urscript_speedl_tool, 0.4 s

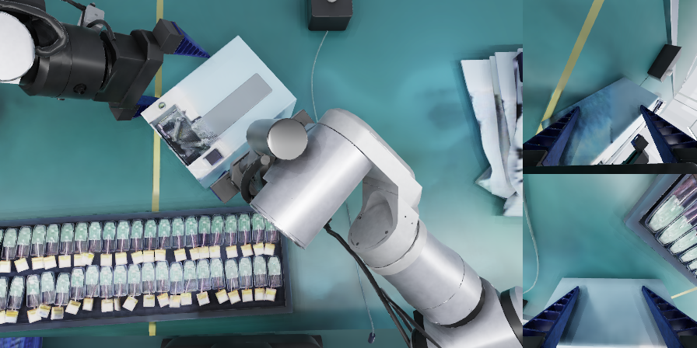R 5 665 138, -15 96 23, -76 3 -65, 100. L -98 641 247, 64 74 22, 57 -64 51, 100. Camera 699, 3 99 16, 100 -3 0

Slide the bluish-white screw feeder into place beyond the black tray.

speedl(in_tool([-0.004, -0.011, -0.013, -0.06, 0.00, -0.20]), a=5) # right
rq_move(8) # right
speedl(in_tool([-0.032, -0.003, -0.006, -0.05, 0.12, -0.15]), a=5) # left
rq_move(7) # left
